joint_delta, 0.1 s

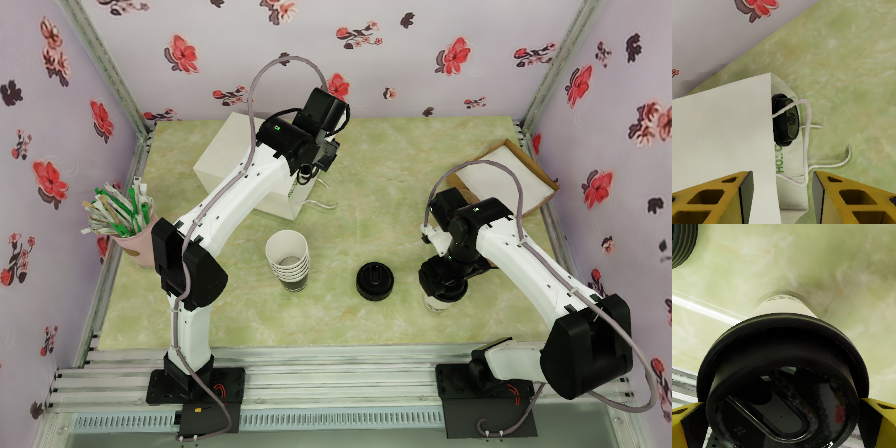R joints 21 74 58 -74 0 -3, 185 -235 126, -1 -1 -100, 41 -91 0, 77. L joints -38 113 119 -56 -22 5, 443 42 272, 69 -6 -72, -43 -84 -34, 32. Camera -168 8 965, 51 0 -86, -2 -100 0

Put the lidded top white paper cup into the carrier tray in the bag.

R500500500500500500495 L500500500500501500501
